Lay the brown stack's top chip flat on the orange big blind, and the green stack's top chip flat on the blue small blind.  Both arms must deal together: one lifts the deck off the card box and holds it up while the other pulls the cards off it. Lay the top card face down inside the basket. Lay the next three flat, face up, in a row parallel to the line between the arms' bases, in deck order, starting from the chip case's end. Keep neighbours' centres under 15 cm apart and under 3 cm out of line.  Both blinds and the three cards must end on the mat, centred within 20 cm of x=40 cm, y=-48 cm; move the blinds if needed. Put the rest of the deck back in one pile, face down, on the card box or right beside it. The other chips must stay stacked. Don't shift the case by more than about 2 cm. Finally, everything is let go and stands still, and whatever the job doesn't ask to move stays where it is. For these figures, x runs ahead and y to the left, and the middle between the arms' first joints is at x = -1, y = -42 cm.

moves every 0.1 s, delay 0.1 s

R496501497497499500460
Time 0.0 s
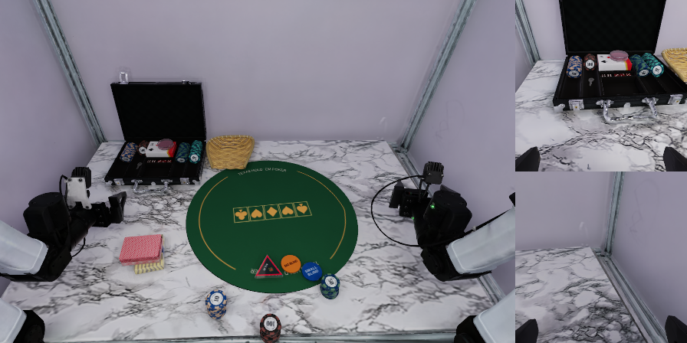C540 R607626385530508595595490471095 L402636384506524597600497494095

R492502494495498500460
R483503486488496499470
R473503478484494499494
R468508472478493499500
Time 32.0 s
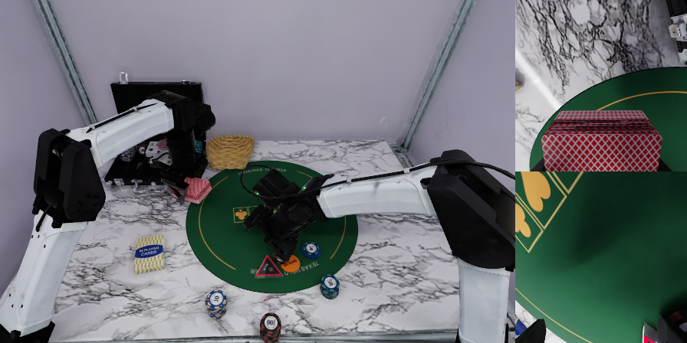C540 R502652358460588526573548451083 L456637386498600502542499591062

R445465524521498533500 L495502496498499503500
R445468523521497532500 L496502497498500503500
R448473521520497530500 L498502497
R452475519518497528500 L499502499
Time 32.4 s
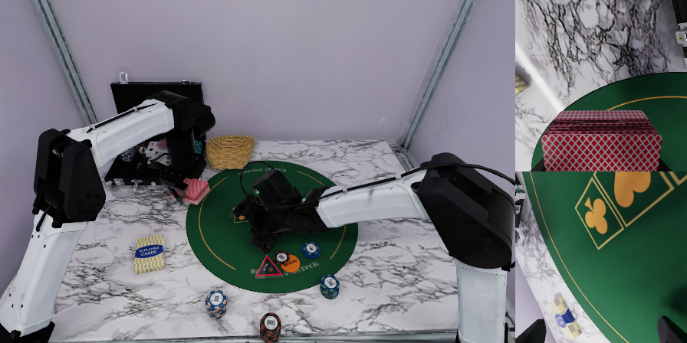C540 R488647367438567541556574463083 L454637385495600500540502592062

R461475514515497524500
R466472511514497522500
R470472508513497520500
R472473506512497518500
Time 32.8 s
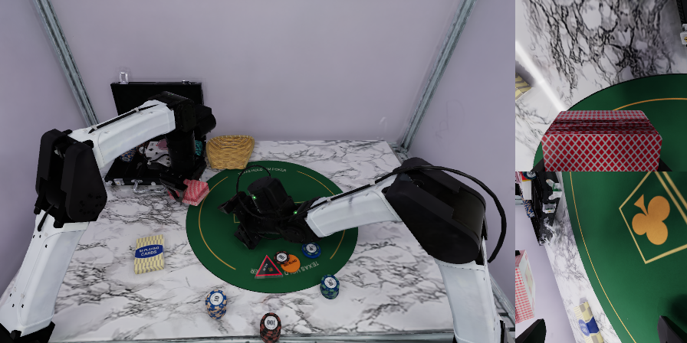C540 R481646371430554547545584470083 L454638385494600500540503591062

R475476504511497516500
R477476503510497515500
R480474502509497513500
R480472502509497513500
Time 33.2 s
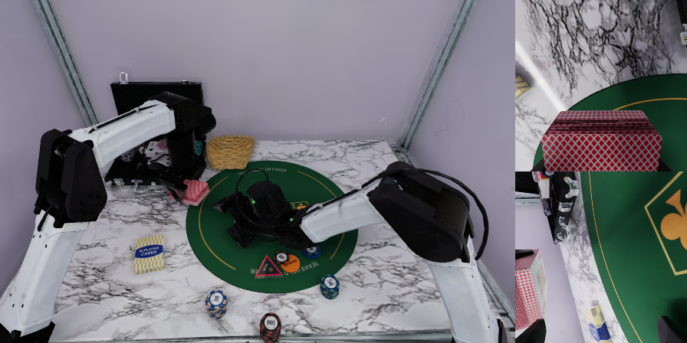C540 R477646373425545550537590475083 L454638385495600500540503591062

R480472503509497513500
R478472503509497514500
R480473502508497512500
R483473500507497510500
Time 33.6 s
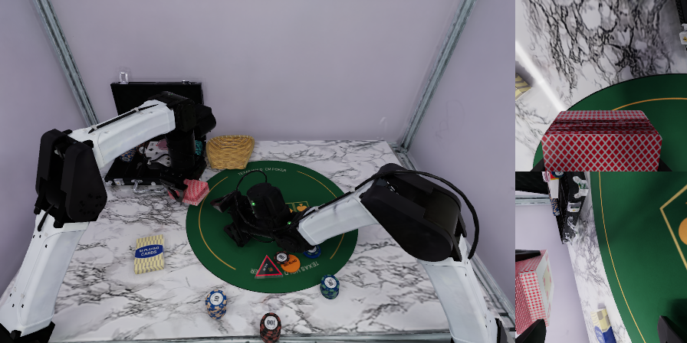C540 R475646374424540551533592478083 L454638385495600500540502591062

R485471499507497509500
R486471498507497509500
R486472498506497509500
R486473498506497508500
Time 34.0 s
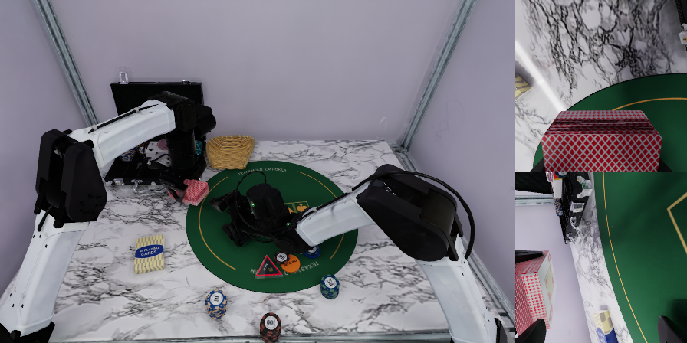C540 R474645375423537551531593479083 L454638385495600500540502591062

R488476498505498507500
R492482499504498505500
R497491500502499503500
R500496501
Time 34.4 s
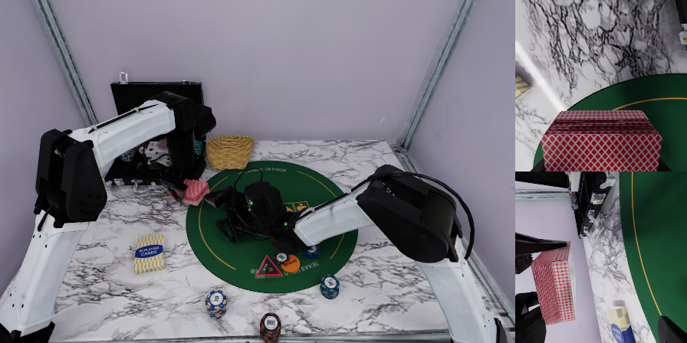C540 R471639374419531551526595483083 L454638385495600500541502591062

R501498501
R502500501
R502500501
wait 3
R500500499500500499489
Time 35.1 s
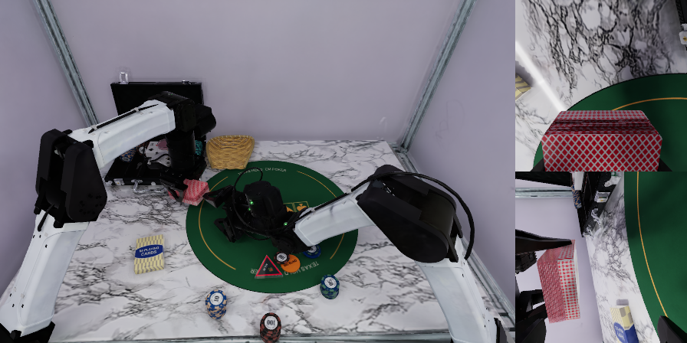C540 R471639374419530551525595484083 L454638385495600500541502591062

R499502497500500499490
R499501497500500499493 L505500497500501500500
R500501498 L511500494500503500500
R499501497 L515500491500504500500
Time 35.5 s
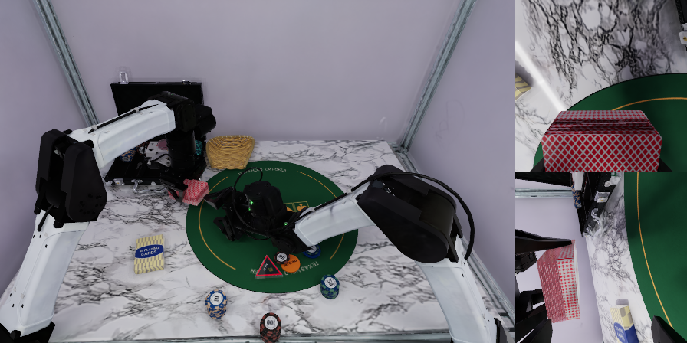C540 R471639374419530551525595484073 L455638384495600500541502591062

R499501497 L519500488500505500500
R499501497 L518501488500505500500
R499501497 L517501488500505500500
R499501497 L515500489500505500500
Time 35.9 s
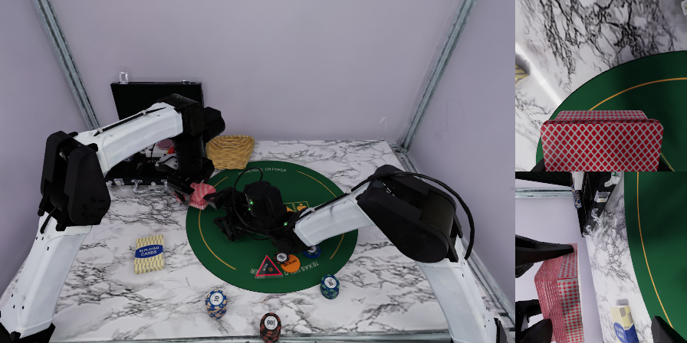C540 R471639374419530551525595484073 L460638381495600500546502589062

R500502498 L515500488500505500500
L514500489500504500500
L513500490500504500500
L510500491500503500500
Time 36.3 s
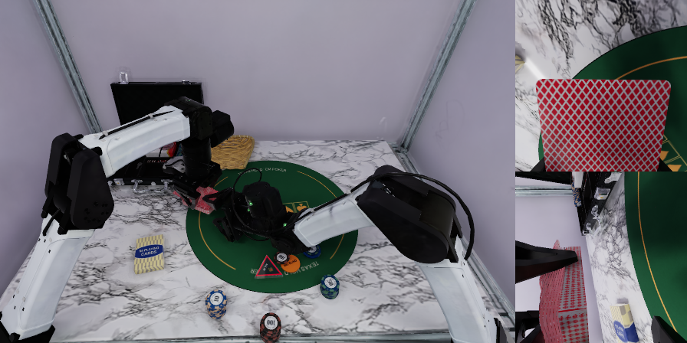C540 R470639373419530550525595484073 L465638378495600501551502586062

L506500494
L505500495500502500500
L505500494
L507500493500502500500
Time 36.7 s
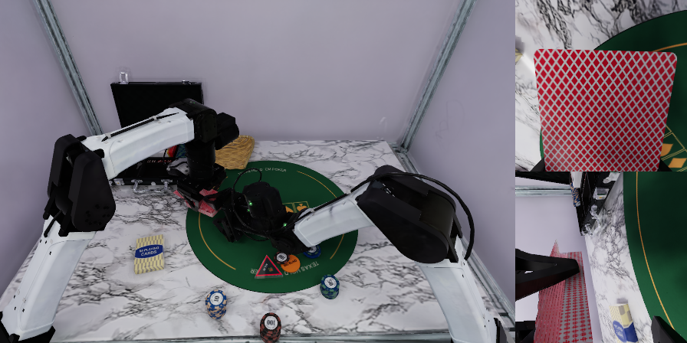C540 R470639373419530550526595484073 L467638376495600501553502585062

L508500492
L506500494
L503500496
L501500498
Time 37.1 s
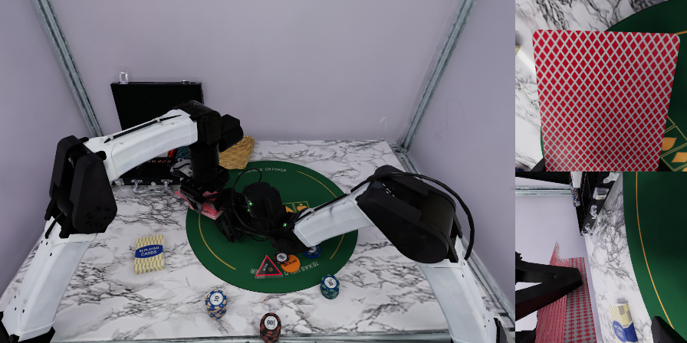C540 R470639373419530550526595484073 L469638375495600501555502583062

hold
hold
R501500500500500500515
R501500500500500500515
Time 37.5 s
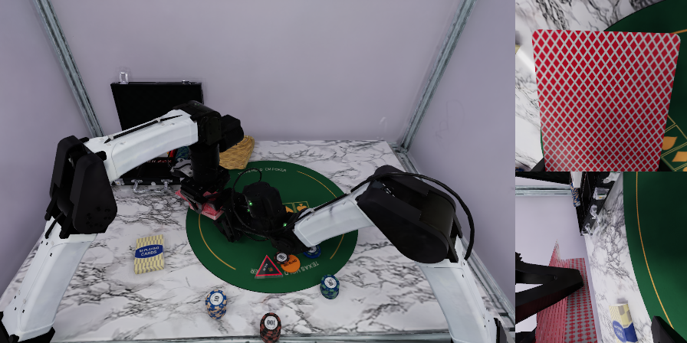C540 R470639373419530550526595484077 L469638375495600501555502583062

R501500500500500500511
hold
hold
hold
L494500504
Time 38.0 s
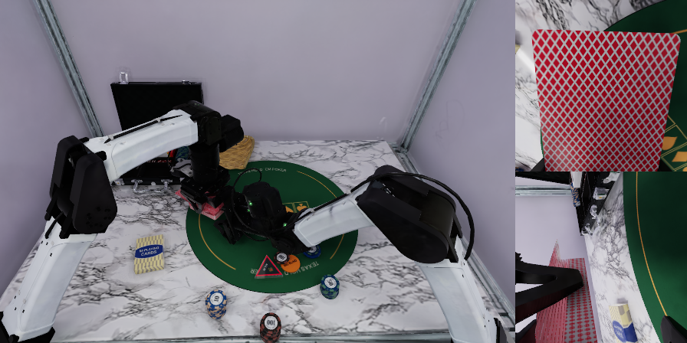C540 R470639373419530550526595484088 L469638375495600501555502584062

L488500508500497500500
L480500514500494500500
L473500519500492500500
L466499524500490500500
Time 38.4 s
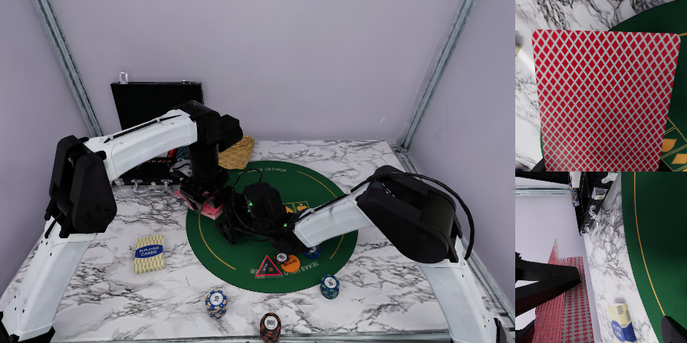C540 R470640373419531550526595484088 L467638376494600500553503585062

L464499524500489500500
L468499521500491500500
L473499517500492499500
R503497503501497502460 L483500511500510498500
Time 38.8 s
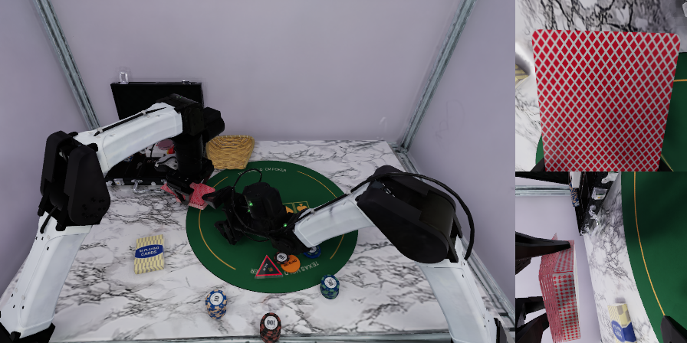C540 R470640373419531550526595484088 L457638383495600500543502590062

R506495505501494503460 L490500506499526498500
R512492509502487506463 L496499503498548496500
R517487514503481510488 L499495502499562494500
R520482516504477512492 L500493503500571493500
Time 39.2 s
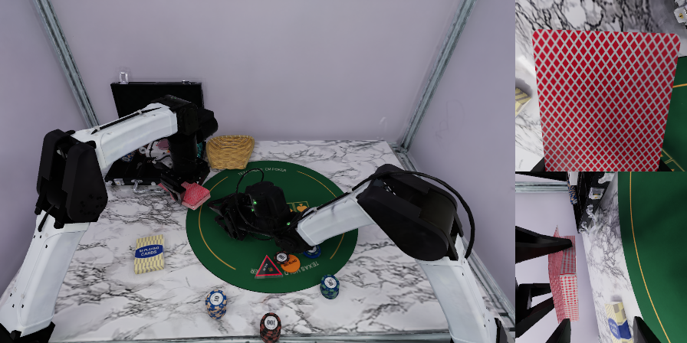C540 R474640376416530545525596485039 L455640384495600498568505573062

R518481513504474514500 L498491503501575492500
R515483507504471513500 L500487504503578491500
R513487502504469513500 L501485505504579490500
R512492502504468512500 L501485504505580489500
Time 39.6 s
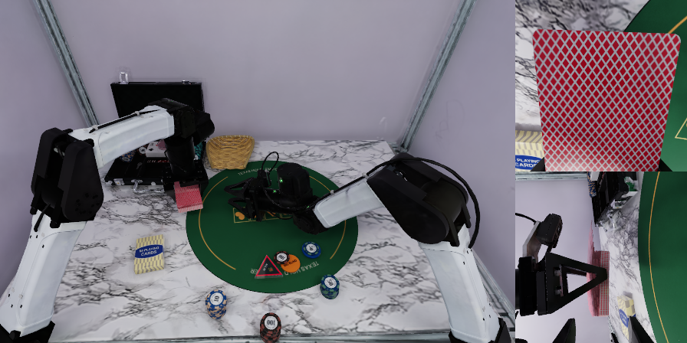C540 R483633383406517529516598492038 L454641384498600497599502515062

R513495505504468512500 L502486504506581489500
R511498502503472510500 L501487504507581489500
R509500499502475508500 L502486504509581489500
R503502493501482505500 L503486504510581489500
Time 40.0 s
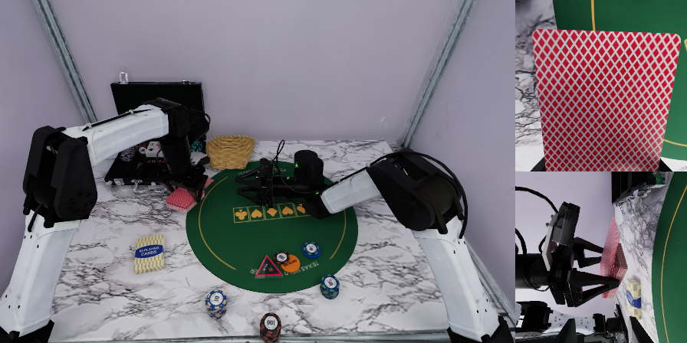C540 R488630388401507511507600498038 L454641384503600496588496453062

R499504493499487503500 L503485504512580488500
R490507492498491501500 L503485504512574488500
R484509495497494501500 L503485504512567488500
R476510497497496500500 L504485505509548490500
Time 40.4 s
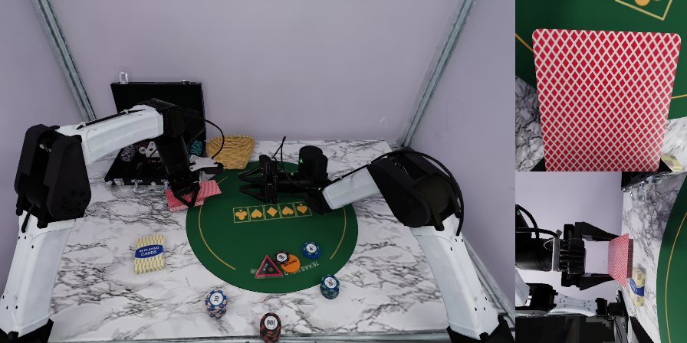C540 R489628387400503501503600502038 L454641385509600497530494405062

R471514496496496500500 L504486504507531491500
R475515497496497499500 L504487503505517493500
R478517499495498498500 L504487504504509493500
R482518502495500497500 L503487503503505494500
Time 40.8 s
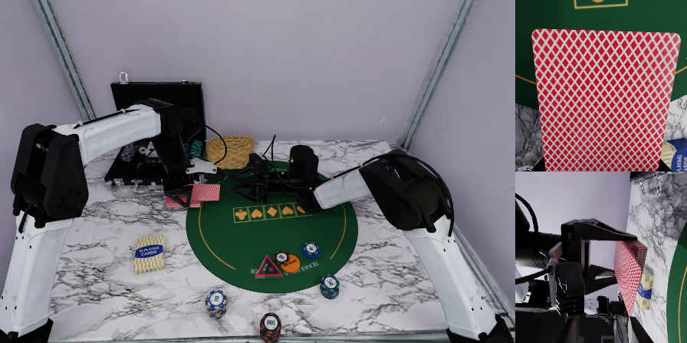C540 R482627385400502496501600503038 L455641385511599498506497400062

R482517504495500498500 L503487503503503494500
R482518503495500498500 L502488502502502494500
R483519502494500497500 L502490502502501496500
R484520502494500497500 L501495501
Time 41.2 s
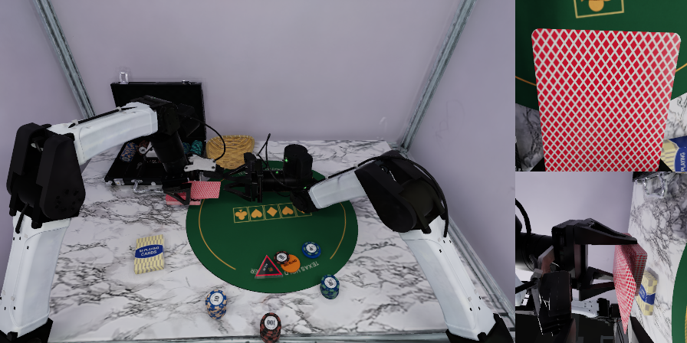C540 R479627385400501497501600504038 L455638386516599500503499400062

R485519502494500497500
R484518503495500498500 L501504499
R487519502494500497500 L500504499
R490519502494500497500 L500504500
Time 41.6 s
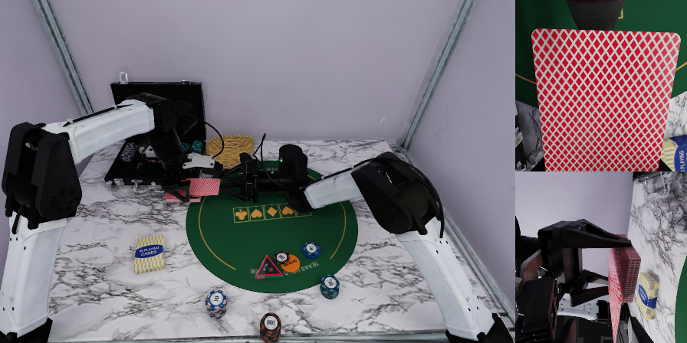C540 R476627385400501497501600504038 L455637386517599500503499400062

R493519502494500497500 L500504499
R494518502495500498500 L500503499
R494518502495500498500 L500503499
R494517502495500498500 L500503499
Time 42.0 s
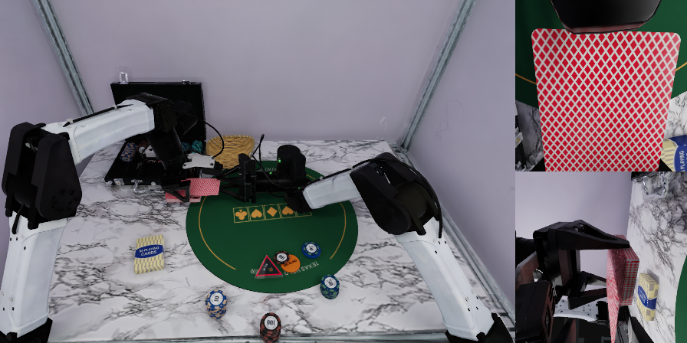C540 R475627385400502497502600503038 L455637386517599500503499400062

R495516501495500498500 L500503500
R496511500496500498500 L500503500
R498504500 L500503500
R499498500 L500503500
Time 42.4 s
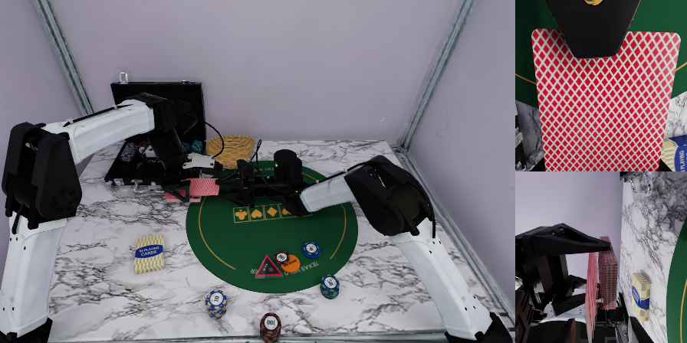C540 R474632386400504497504600498038 L455637386517599500503499400062

R500496501 L500503500
R501498500 L500503500
R501498500 L500503500
R501498500 L500503500
L500502500
hold
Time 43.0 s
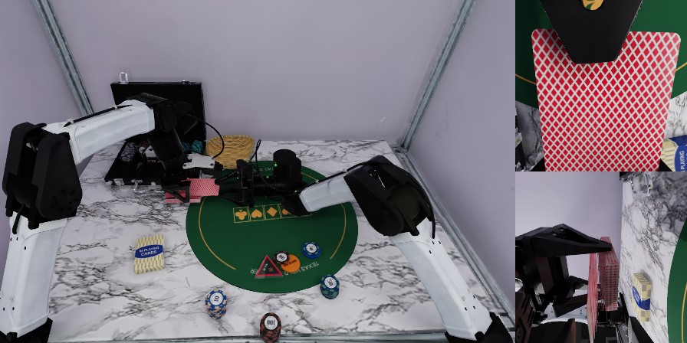C540 R474632386400504497504600498038 L455637386517599499503499400062

hold
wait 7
R501497499501500502500
R502495499
R503494498501499504500
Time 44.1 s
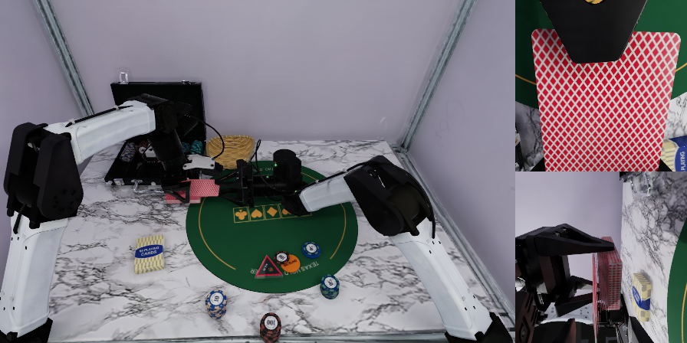C540 R474632386400504497504600498038 L455638386516599499503499400062

R504494498500499505500
R504495497500499504495
R503499497499499502495
R503503497499499501495
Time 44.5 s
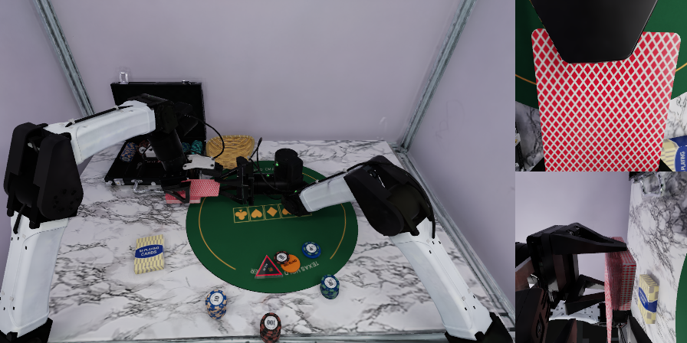C540 R474629386400500497500600500033 L455638386516599499503499400062

R502504497499499500495
R502504497499499500495
R502505497499499500495
R502504497499499500495
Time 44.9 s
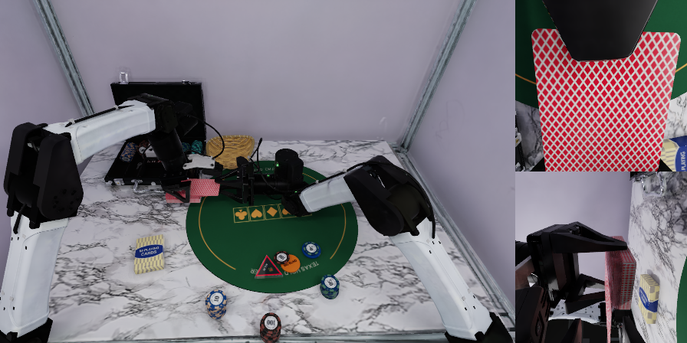C540 R474629386400500497500600499028 L455638386516599500503499400062

R502503498499499500495
R501502498499499500495
R500501499500500500495
R500501500500500500495
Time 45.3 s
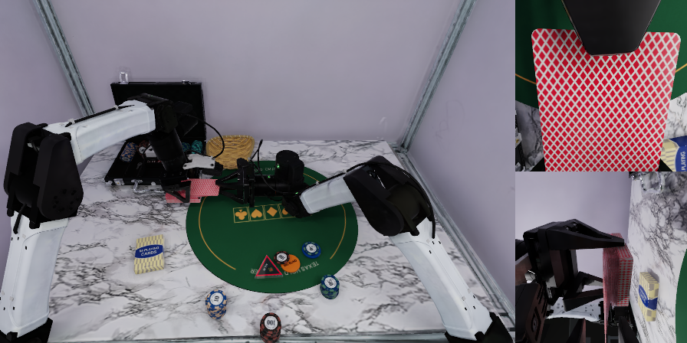C540 R474630385400500496500600499022 L455638386516599500503499400062

R500501500500500500495
R500501500500500500495
R500501500500500500495
R500501500500500500495
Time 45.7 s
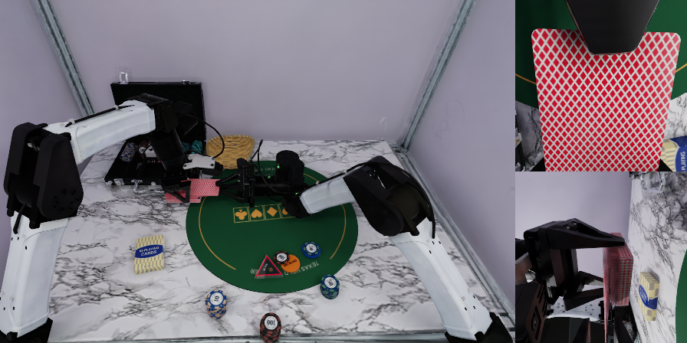C540 R474630385400499496500600499015 L455638386516599500503499400062

R500501500500500500495
R500501500500500500495
R500501500500500500495
R500502500499500500495
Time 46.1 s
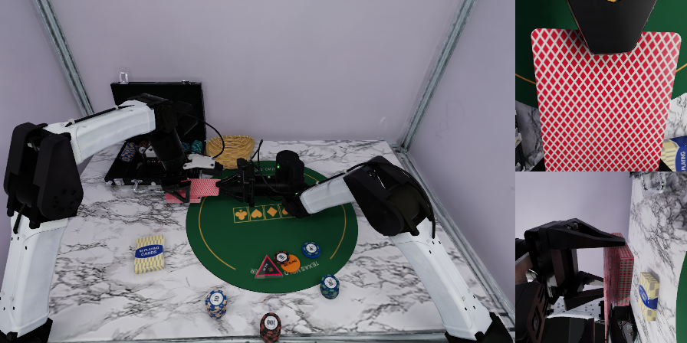C540 R474629385400499496499600499006 L455638386516599500503499400062

R500502500499500500495
hold
R500502500
R500502500
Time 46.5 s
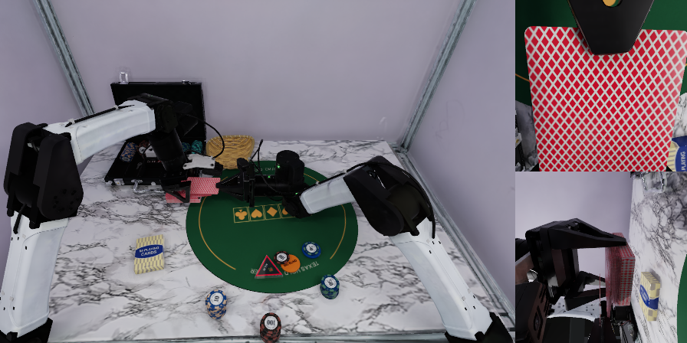C540 R475629385400499496499600499000 L455638386516599500503499400062

R500502500
R500502500
R500502500
R500502500
R500502500
R500502500
R500502500
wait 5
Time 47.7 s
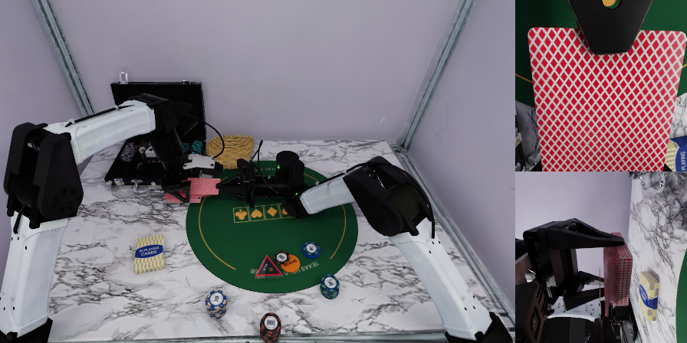C540 R475630385400499496499600498000 L455638386516599500503499400062

hold
R500495500
R500490500
R501486500
R503481500
R513480501
R523477501
R536475502
R544475502
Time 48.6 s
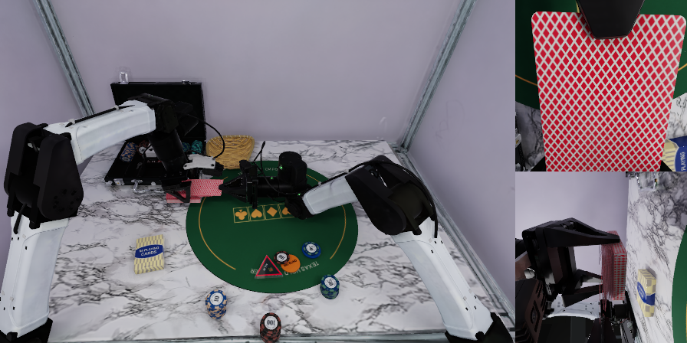C540 R479630384400501496501600496000 L456638386516599500503499400062

R547477503503500501500
R546478502504499502500
R542481499505499503500
R538483498506498504500
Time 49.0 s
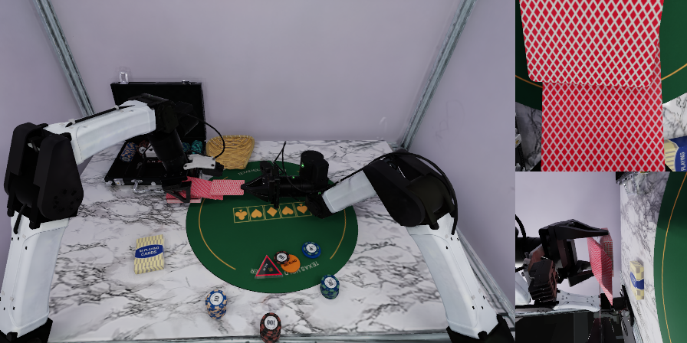C540 R494633386400503498503600492000 L456638386516599500503499400062

R523480503509501502500
R510477509511503500500
R498475520515509496500
R494477530516514492500
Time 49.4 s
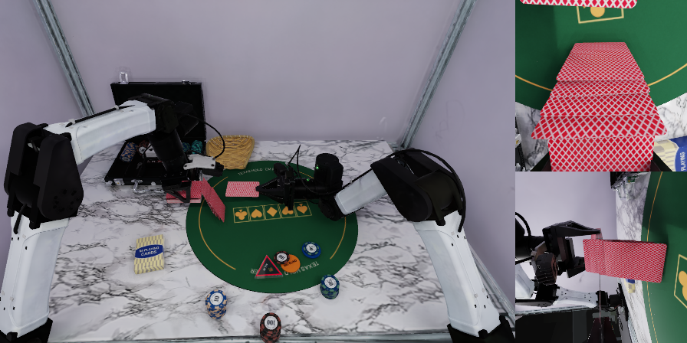C540 R501635388400504500504600495000 L456638386516599500503499400062

R491479540518519490500
R490479546519521488500
R489481546520522487500
R489482546519522486500
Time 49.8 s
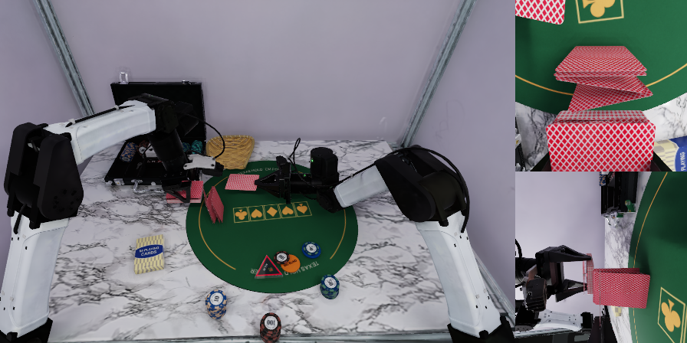C540 R499637398403514518515599504000 L456638386516599500503499400062

R490483546519523486500
R491484547519523486500
R492489547518524485500
R493495547517524485500
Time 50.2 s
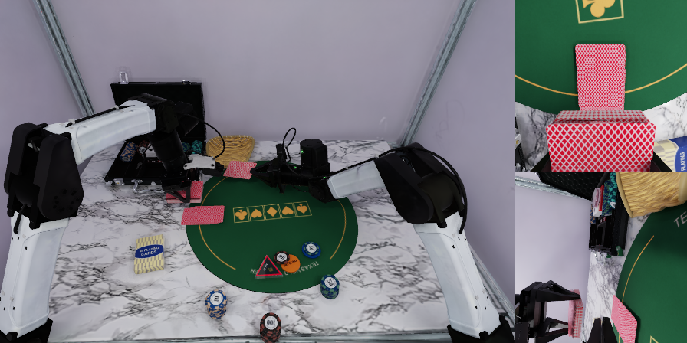C540 R496635409409521536527595514000 L456638386516599500503499400062

R494503547515524484500
R495508547514524483500
R496507547514524483500
R497502546515524483500
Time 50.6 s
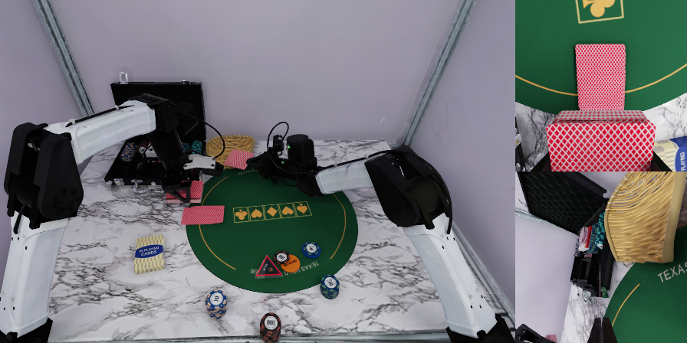C540 R494637421422526557543589518000 L456638386516599500503499400062

R497498545515524484500
R497498544514524484500
R495501540511519487500
R493505536508515489500
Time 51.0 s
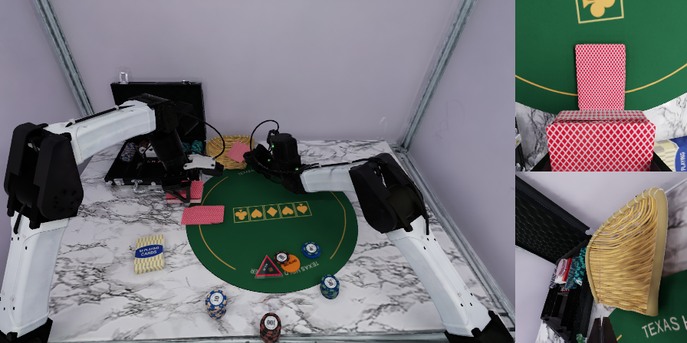C540 R490640435440526576559579519000 L456638386516599500503499400062

R491510532505509492500
R489512529503506494500
R489510522502504495500
R491508517501503496500
